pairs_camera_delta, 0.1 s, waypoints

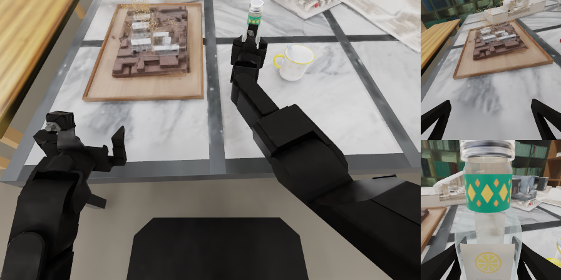R 132 -329 612, 21 -88 43, 98 17 -12, 56. L -249 -25 411, -5 -68 73, 98 9 15, 100. Base. Camera 516, 0 -48 -88

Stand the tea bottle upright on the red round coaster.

R: position x=-2 y=+14 z=+22 rotation rx=-0.7 ry=-0.1 rz=-0.2 grip=-15 | L: position x=+0 y=+0 z=+0 rotation rx=-0.2 ry=+0.0 rz=-0.2 grip=-1 | base forward=+0 left=+0 turn_left=+0.0
